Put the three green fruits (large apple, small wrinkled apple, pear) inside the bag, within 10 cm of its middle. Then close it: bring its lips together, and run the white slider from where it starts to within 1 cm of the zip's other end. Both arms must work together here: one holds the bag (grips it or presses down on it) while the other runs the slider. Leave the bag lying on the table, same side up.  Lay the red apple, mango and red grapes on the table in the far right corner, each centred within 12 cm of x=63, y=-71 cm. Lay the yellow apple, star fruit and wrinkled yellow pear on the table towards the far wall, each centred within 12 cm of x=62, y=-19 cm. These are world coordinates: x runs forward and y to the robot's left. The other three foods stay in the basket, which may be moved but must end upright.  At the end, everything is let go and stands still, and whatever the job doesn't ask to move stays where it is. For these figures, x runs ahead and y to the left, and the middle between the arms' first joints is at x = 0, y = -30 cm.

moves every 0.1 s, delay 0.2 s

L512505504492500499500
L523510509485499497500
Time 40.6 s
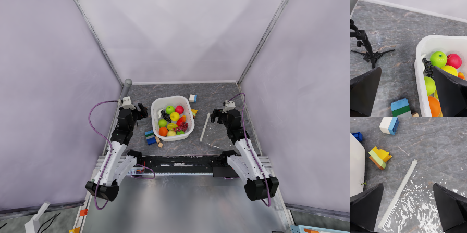C560 R567689366487544589599511509084 L437669368501529596598479506084

L535514512479498497500
L539510513478496496500
L526503507485494497500
L523503504487493498500
L524501503488492498500
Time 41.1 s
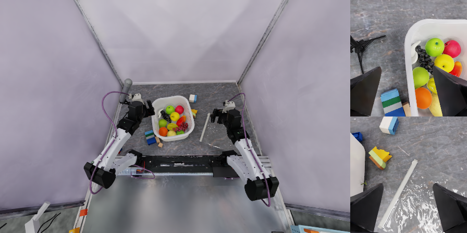C560 R567689366487544589599511509084 L449678373503552585598481507084

L529501505487493498500
L534507506486493499500
L533511503486492500500
L533510502487492500500
L535511502488491500500
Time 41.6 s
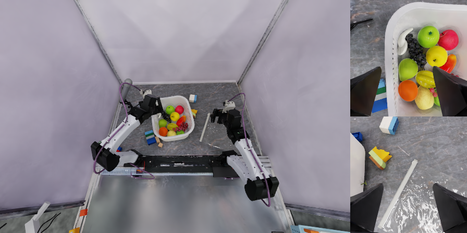C560 R567689366487544589599511509084 L462683375500568573598484515084

L534511501488491501500
L532511501489491501500
L532512499490492502500
L532514498490491502500
L534515497490492503500
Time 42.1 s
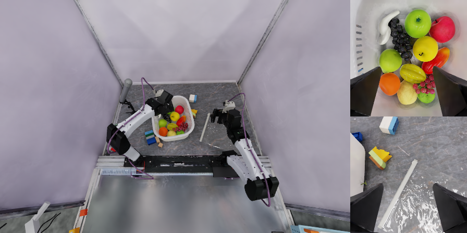C560 R567689366487544589599511509084 L477692377496580559597489522084

L523508497493493502500
L519513497493493503500
L517516496493493503500
L523518498493493503500
L520517497494495503500
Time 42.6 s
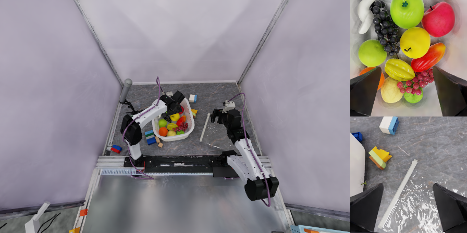C560 R567689366487544589599511509084 L489700377490587548595495530084

L512516497495496502500
L505511499497497501500
L503507502
L503508504
L503509505500498500500
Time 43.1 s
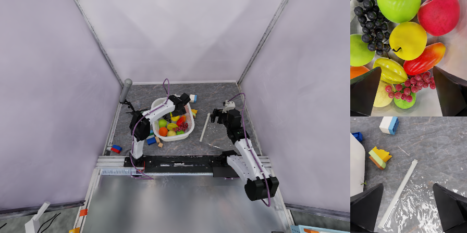C560 R567689366487544589599511509084 L495709377484590541594501534084

L502509504
L501510503
L501509502499498500500
L500510502
L499510501
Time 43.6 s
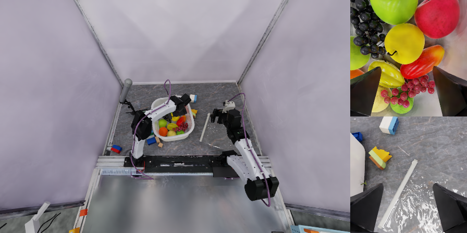C560 R567689366487544589599511509084 L496712378485590541594500534084

L499508500
L498505499
L498503499
L498503499
L497503499
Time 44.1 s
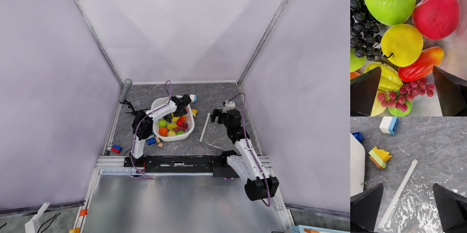C560 R567689366487544589599511509084 L497714378485590541594500534084

L497503499
L497502499
L497502499
L497501499
L497500499
L497500499
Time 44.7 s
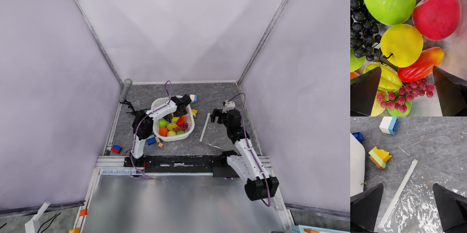C560 R567689366487544589599511509084 L497715378485590541594500535084

L498500499
L498500499
L498500499
hold
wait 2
L500501498499493503500
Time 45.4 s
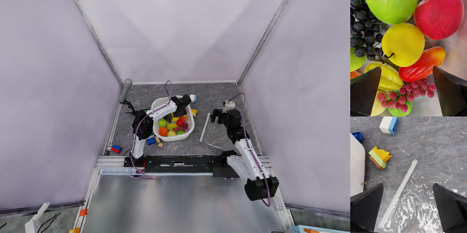C560 R567689366487544589599511509084 L497715378484590540594501535084

L500502496498487506500
L501501497499488506500
L502496500501492504500
L497501504503497502500
L497506509504499500500
L499508512505500500500
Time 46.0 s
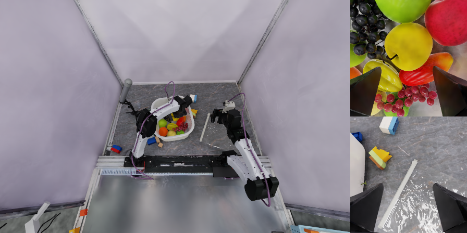C560 R567689366487544589599511509084 L495719377475591533589508545084

L499512511504501500500
L499511514505501500500
L498513514504501500500
L497513512503502501500
L498513509502503501500
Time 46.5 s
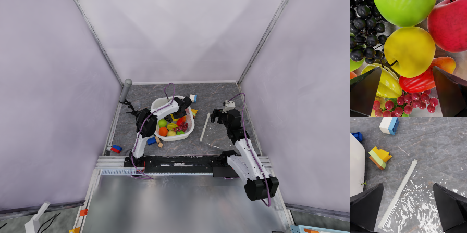C560 R567689366487544589599511509084 L494723378475591534588507547084

L499511509502503501500
L500508508502503501500
L500508508502503501500
L499509508502503501500
L499508507501503501500
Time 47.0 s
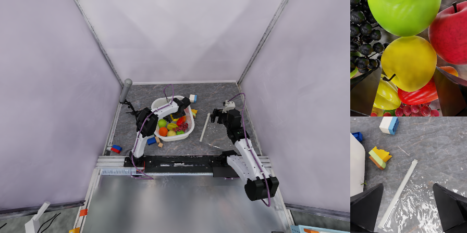C560 R567689366487544589599511509084 L493727380475590535588506547084

L499506506501503501500
L499504505501503501500
L500502504501503501500
L500500503501503501500
L500500503501503501500
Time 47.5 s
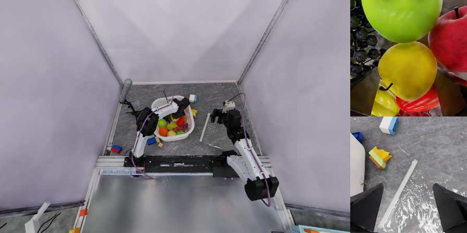C560 R567689366487544589599511509084 L493729382475590535588506547084

L500500503501503501500
L500500503
L500500502
hold
hold
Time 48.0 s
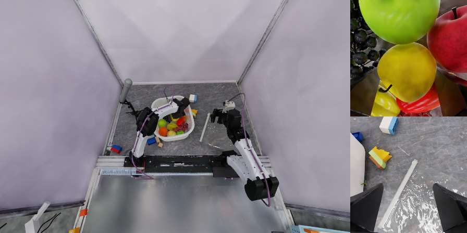C560 R567689366487544589599511509084 L493729382476590536589506545084

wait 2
L498498503
L497496506
L497496506
L498496506
L500496505501499500460
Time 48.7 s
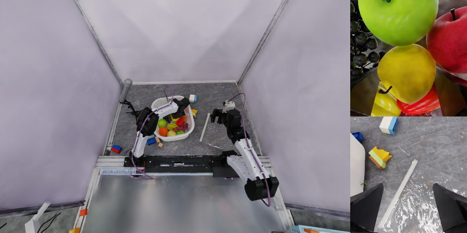C560 R567689366487544589599511509084 L492729382475590536589507544084

L500496504501499500460
L500496504501499500460
L501495504501499499460
L501495504501499499460
L501495504
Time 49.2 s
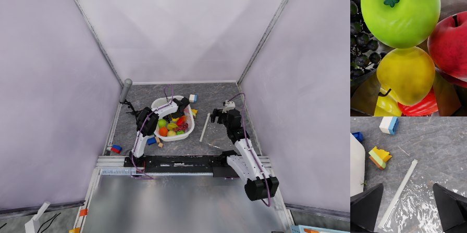C560 R567689366487544589599511509084 L492729383475590536589507545076

L501496503
L501483502
L501471501
L501455501
L500446499
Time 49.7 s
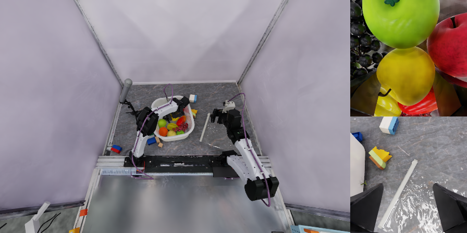C560 R567689366487544589599511509084 L492727383475590536589507545076

L496440502502502499490
L493437504504504498490
L488437510507508497490
L485435515511511495490
L488447511510509495490
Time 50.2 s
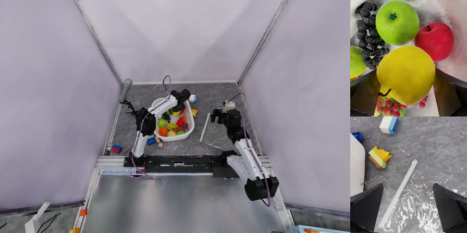C560 R567689366487544589599511509084 L494711388477589540590503544076

L495459507509507496490
L503475502506505496490
L507486500504504497490
L507488499504503497490
L507488500504503497490
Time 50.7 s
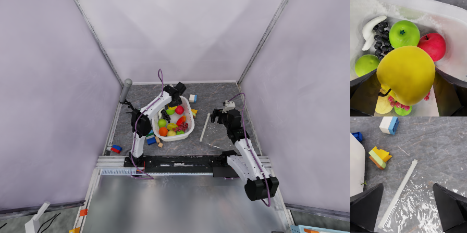C560 R567689366487544589599511509084 L488699391481587546592500539076

L506488500503502497490
L503489499503502497490
L502492498502501498490
L502495498
L502502497
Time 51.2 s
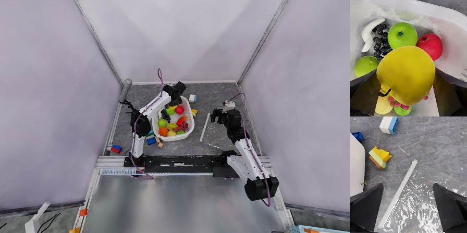C560 R567689366487544589599511509084 L489696392483585549593497537076

L501508497
L501509497
L501509498
L501507498
L501506499
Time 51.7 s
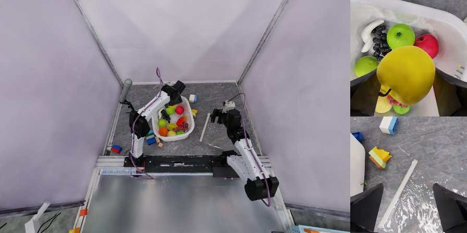C560 R567689366487544589599511509084 L489694392485585551593495537076

L501506499
L500506499
L500506500
L500506500
L500505500
L500504499
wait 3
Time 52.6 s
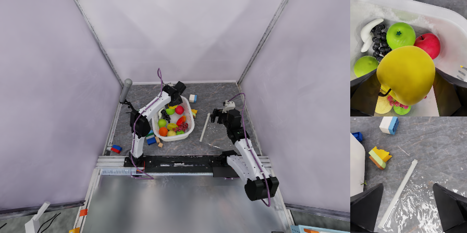C560 R567689366487544589599511509084 L489696392484585550593496537076

L498484518504505499490
L496469537509510499490
L494463549512512498490
L490461556514512498490
L486466555513512499490
L491475541510510499490
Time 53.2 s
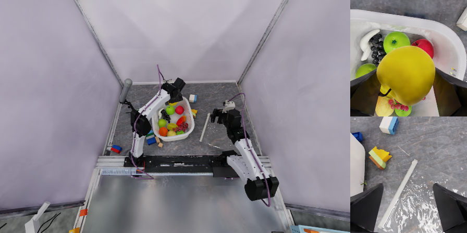C560 R567689366487544589599511509084 L490691399489583555596494529076

L492482542510510498490
L490486543510511498490
L487485552511511496490
L488485546510509496490
L489488547511509496490
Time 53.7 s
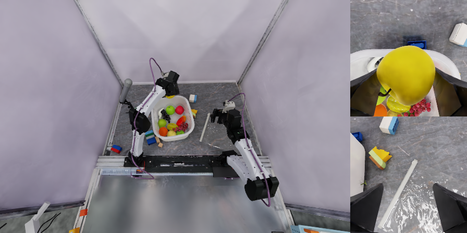C560 R567689366487544589599511509084 L485687412495579561598492518076

L491491546511511496490
L491493552512512496490
L493492545511509496490
L493496547511509497490
L496498547512510498490
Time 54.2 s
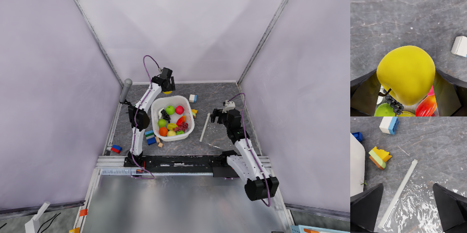C560 R567689366487544589599511509084 L479690425502576565599490508076

L499499552514512498490
L498495544513509498490
L498499543513508499490
L501500543514508499490
L504502548515510499490
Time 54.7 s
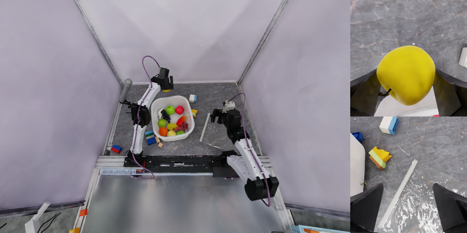C560 R567689366487544589599511509084 L477699437508574566600491499076

L503498542514508499490
L502503541513507500490
L501505539513507500490
L504506543515508500490
L502500537513506500490
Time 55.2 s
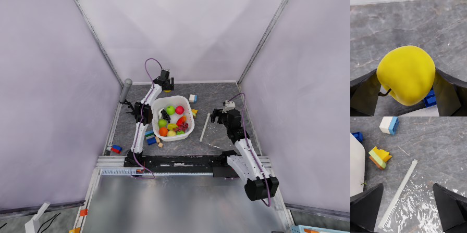C560 R567689366487544589599511509084 L479709446512572569599494490076

L501504535513506500490
L500506534513506500490
L500509536514506500490
L499504532513505499490
L498510528511504499490
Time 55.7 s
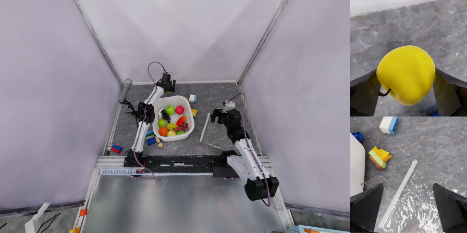C560 R567689366487544589599511509084 L481721454515569571598498482076

L498509525511504499490
L498504524512503498490
L496508520510502498490
L495506515507501498514
L493506510504501499509
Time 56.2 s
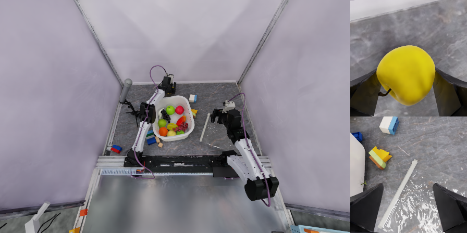C560 R567689366487544589599511509084 L482729458517564575598500478076

L493506507502501499509
L493504508
L493499509504500499500
L494496510504500499500
L494495509504500499500
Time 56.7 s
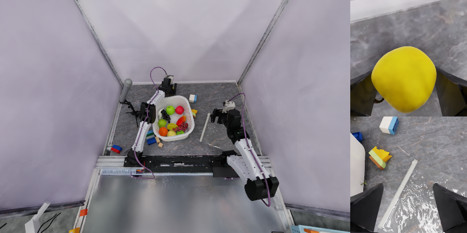C560 R567689366487544589599511509084 L482732459517563575597500478083

L496494507503500499500
L499495505
L501487497
L500478490
L499466482
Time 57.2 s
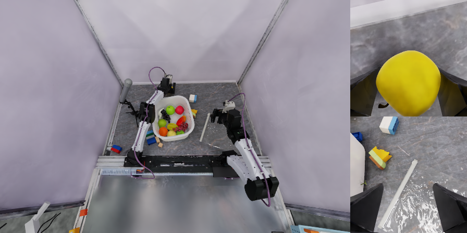C560 R567689366487544589599511509084 L480732461518561577598500478083

L497451475
L496433473
L497417474
L500425482504500499500
L501444487503500499500
